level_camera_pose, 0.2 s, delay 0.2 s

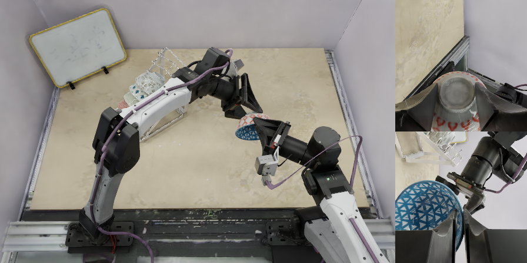R 164 696 412, -86 11 50, 0 -98 21, 7. L 169 744 479, 86 52 -3, 51 -86 -4, 49. Camera 963, 1 87 48, 100 -1 0
R541674353414511550500402521007 L542686370586552497551414496049

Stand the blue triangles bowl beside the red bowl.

R541674353414510550500402521000 L542685369586551498551414494004
